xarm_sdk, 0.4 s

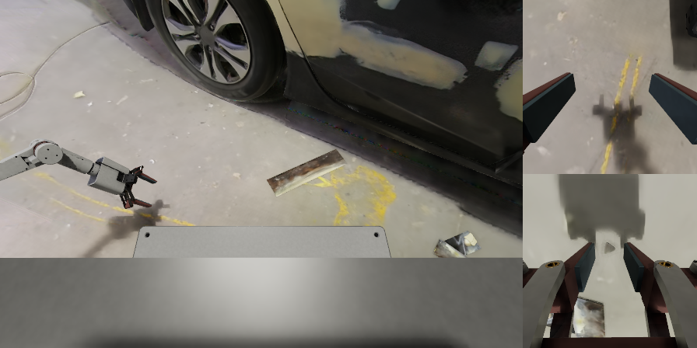R 140 -801 36, 0 1 -100, -75 66 1, 34. L 454 367 192, 1 -50 -87, -100 0 -1, 78. Base. Camera 115 1 958, 48 0 -88, 0 -100 0
right.set_servo_cartesian([139.8, -801.0, 36.2, 179.7, 0.1, -131.1])
right.set_gripper_position(373)
left.set_servo_cartesian([453.9, 366.7, 191.6, -179.5, -30.0, -90.5])
left.set_gripper_position(850)
base.move(0.0, 0.0, 0.0)

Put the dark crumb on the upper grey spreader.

right.set_servo_cartesian([140.1, -800.1, 31.4, 179.5, 0.1, -131.3])
right.set_gripper_position(390)
left.set_servo_cartesian([454.0, 366.6, 191.7, -179.5, -30.0, -90.4])
